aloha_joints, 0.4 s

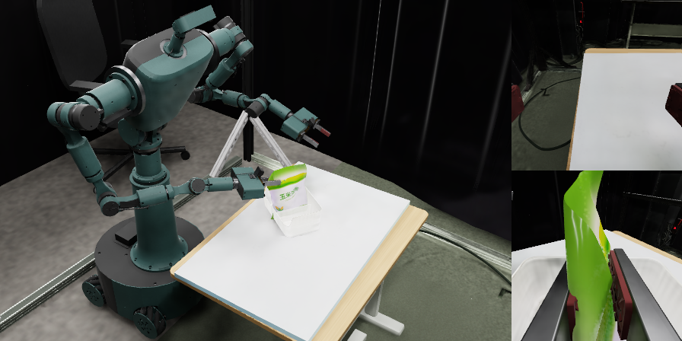R joints 131 -99 33 75 -31 -10 -146, 406 77 167, 61 78 -14, 79 -61 6, 12. L joints -78 -93 108 -138 31 30 -19, 400 412 170, 95 -1 -32, -1 -100 1, 86. Camera 1255 -1296 1315, -46 68 -56, 83 56 0
[-1.363, -1.618, 1.879, -2.416, 0.540, 0.519, -0.324, 1.00, 2.295, -1.736, 0.576, 1.303, -0.545, -0.166, -2.549, 0.14]

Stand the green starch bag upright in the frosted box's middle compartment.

[-1.359, -1.618, 1.876, -2.410, 0.539, 0.511, -0.325, 1.00, 2.288, -1.744, 0.582, 1.298, -0.550, -0.170, -2.554, 0.59]
